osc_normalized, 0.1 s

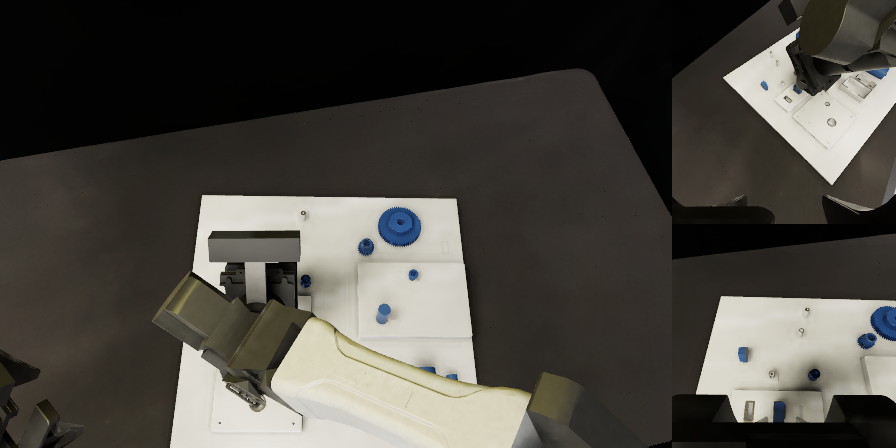R 378 28 58, 69 -17 -71, -23 -97 1, 28. L 298 252 170, 38 -62 -69, -86 -52 0, 74. Camera 141 20 744, 44 -14 -89, -25 -97 3

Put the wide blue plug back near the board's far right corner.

[0.000, 0.000, 0.000, 0.000, 0.000, 0.000, 0.26, 0.000, 0.000, 0.000, 0.000, 0.000, 0.000, -1.00]
